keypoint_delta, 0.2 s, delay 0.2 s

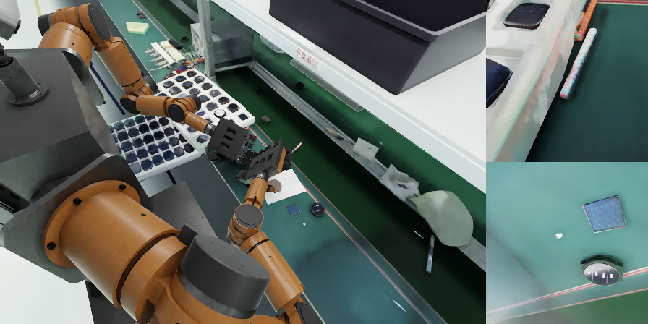R 127 756 485, 50 84 -21, -65 21 -73, 76, tips -95 -68 154, -122 -148 155, -98 -166 152, -38 -91 42, -19 -109 34. L -14 799 632, 11 90 43, 99 -15 6, 53, tips -94 72 150, -111 134 151, -79 144 151, -37 91 42, -18 109 35. Camera 823, 0 80 60, 100 0 0

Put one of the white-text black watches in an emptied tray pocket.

R500500500497501497503499504t500499499i500500500m500499500r500500500l500500500 L500498500496500500505499501t500499501i500500500m501499500r500500500l500500500
